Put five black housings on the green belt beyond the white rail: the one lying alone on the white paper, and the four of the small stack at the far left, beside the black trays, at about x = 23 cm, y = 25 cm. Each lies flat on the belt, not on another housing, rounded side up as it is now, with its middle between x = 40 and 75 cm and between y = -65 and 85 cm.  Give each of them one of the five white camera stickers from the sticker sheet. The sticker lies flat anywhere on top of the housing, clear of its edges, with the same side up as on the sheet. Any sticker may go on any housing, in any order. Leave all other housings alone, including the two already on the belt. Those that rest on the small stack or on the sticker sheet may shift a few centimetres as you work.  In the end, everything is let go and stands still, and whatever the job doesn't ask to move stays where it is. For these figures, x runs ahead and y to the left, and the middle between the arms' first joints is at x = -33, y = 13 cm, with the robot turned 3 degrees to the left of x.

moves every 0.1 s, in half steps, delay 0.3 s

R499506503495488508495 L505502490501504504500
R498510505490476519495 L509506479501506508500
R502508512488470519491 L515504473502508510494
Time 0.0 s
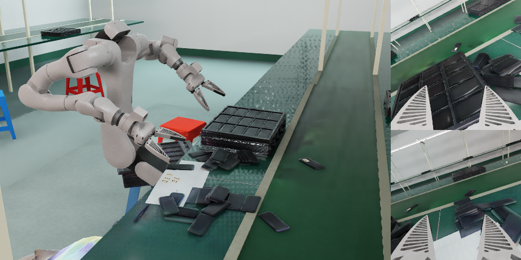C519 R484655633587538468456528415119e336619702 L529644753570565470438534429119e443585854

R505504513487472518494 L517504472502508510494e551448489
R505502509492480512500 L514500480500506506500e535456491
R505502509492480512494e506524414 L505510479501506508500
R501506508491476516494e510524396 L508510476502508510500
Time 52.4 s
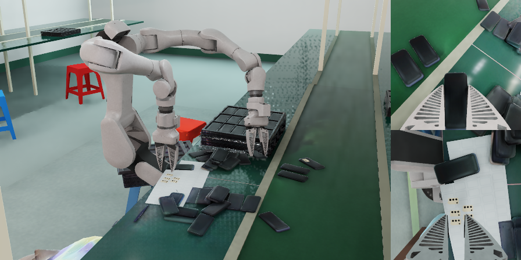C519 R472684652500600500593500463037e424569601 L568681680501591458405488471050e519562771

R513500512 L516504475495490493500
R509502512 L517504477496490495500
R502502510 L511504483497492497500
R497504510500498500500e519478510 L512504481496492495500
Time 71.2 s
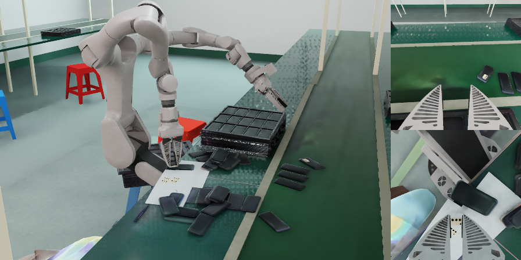C519 R477686667507598483591501542026e458539631 L608649745565570471459500409060e497565829

R504496511500462500500
R505498513500462500500
R505498513500460500500
R504498511500460500500
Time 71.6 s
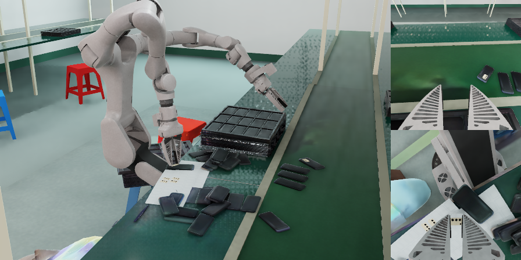C519 R478685670512598486573501568026e456533634 L608649745565570471459500409060e497565829

R507498512500460500500
R508498514500460500500
R508500514500460500500
R509500514500460500500
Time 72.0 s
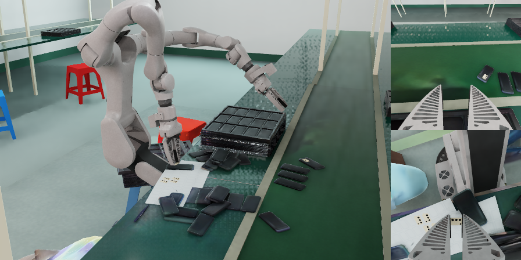C519 R479685672514598489555501584026e455529637 L608649745565570471459500409060e497565829

R509500512500460500500
R511502511500460500500
R511504511500460500500
R509506512500476500500e504502505
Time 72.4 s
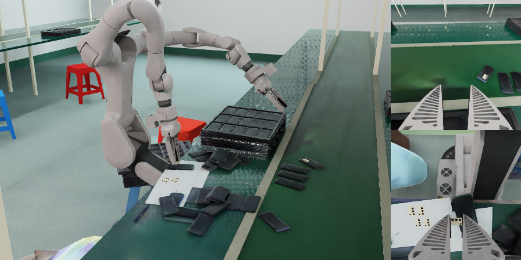C519 R480685674516599494530501595026e455525641 L608649745565570471459500409060e497565829

R507506512500492500500e507510497
R506506515
R506504511
R505504509
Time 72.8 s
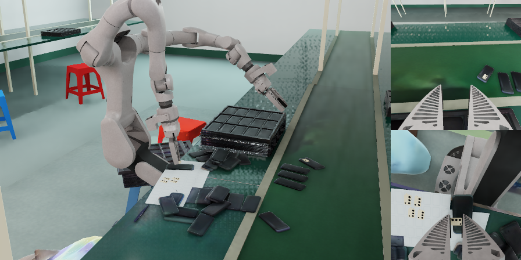C519 R481686676517599497510501599026e455524644 L608649745565570471459500409060e497565829

R504506511
R504506511
R506506511
R505504507
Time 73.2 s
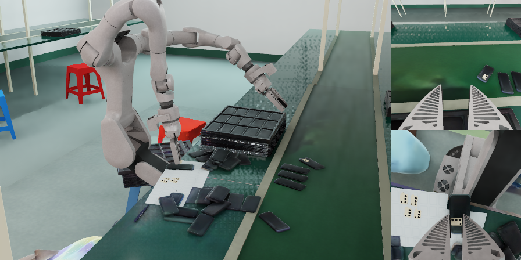C519 R482687678517599498509501600026e456525643 L608649745565570471459500409060e497565829

R502502506
hold
hold
hold
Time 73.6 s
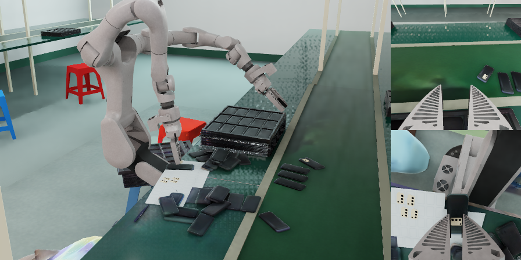C519 R483687679517599498509501600026e457526644 L608649745565570471459500409060e497565829

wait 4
R500510500
R500520500499498498500
R498520501
R496514501
R496508501503498501514
R498504501503498501509
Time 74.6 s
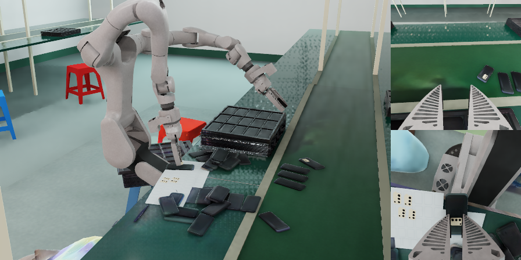C519 R483689680518598497509501600026e459528644 L608649745565570471459500409060e497565829

hold
hold
hold
hold
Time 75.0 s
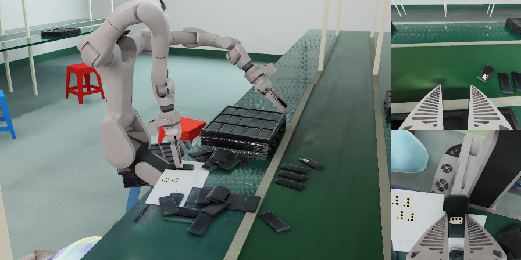C519 R483691679517598498509501600035e460529645 L608649745565570471459500409060e497565829

R504496500
R510490498
R523492498499500498495
R531494497499500498495
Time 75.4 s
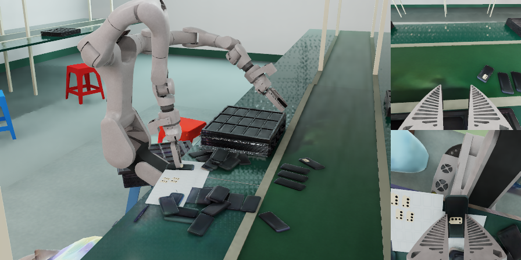C519 R483691680517599498508500600035e460529644 L608649745565570471459500409060e497565829

R525500497500500500494
R515502499500500500494
R506506500500500500494
R500508500500500500494
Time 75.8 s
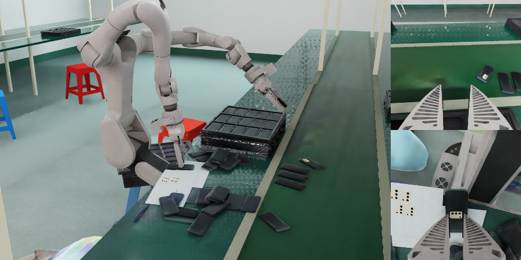C519 R487690679517598498508500600029e459529644 L608649745565570471459500409060e497565829

R500506500500500500494
R502506499500500500494
R502504499500500500494
R502502499499500498494
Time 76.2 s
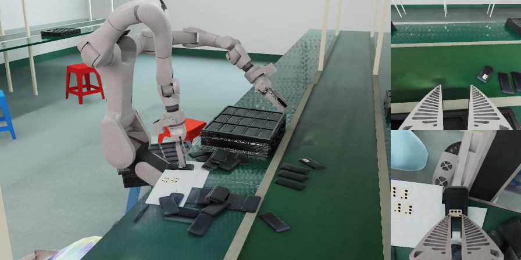C519 R488691679517598498509500600020e460530644 L608649745565570471459500409060e497565829

R499494498499500498513e495500493
R499488498498500501514
R493488498498500501540
R492490501499500498536
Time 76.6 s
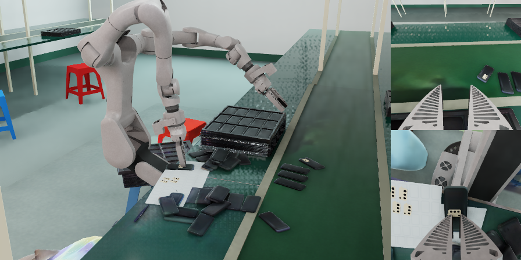C519 R488691680518598499509500600017e460530644 L608649745565570471459500409060e497565829

R489492500499500498521
R491492499500500500505
R491492499
R489492500
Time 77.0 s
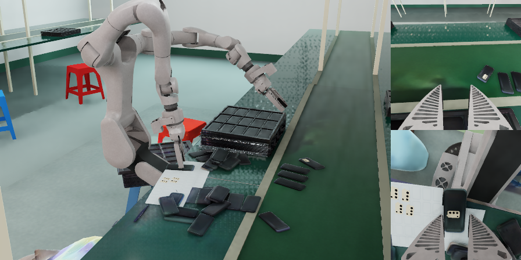C519 R486690680517598498508500600060e459529643 L608649745565570471459500409060e497565829

R489494500
R496494500
R500496500
R502496499
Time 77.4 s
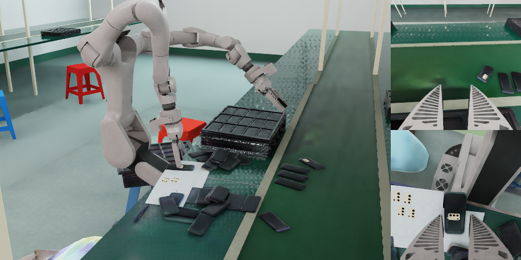C519 R484689680517599498508500600062e458528643 L608649745565570471459500409060e497565829

R502496499
R502496499
hold
hold
hold
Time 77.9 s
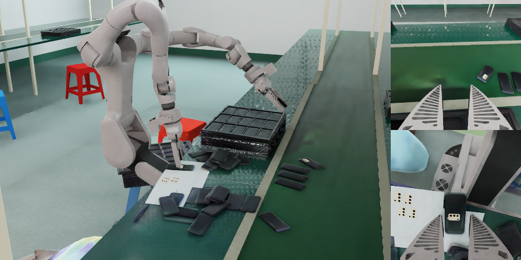C519 R484688680517598498508500600062e458528643 L608649745565570471459500409060e497565829

hold
R499506498500502500500
R501512497500504500500
R499516496
R498514494498504501500
R498514494
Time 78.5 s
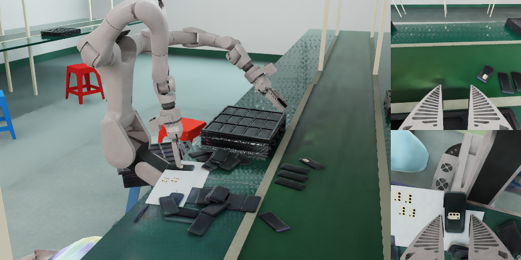C519 R484688680518598498509500600062e458528643 L608649745565570471459500409060e497565829

R499514496
R499512498
R501510497
R500510496
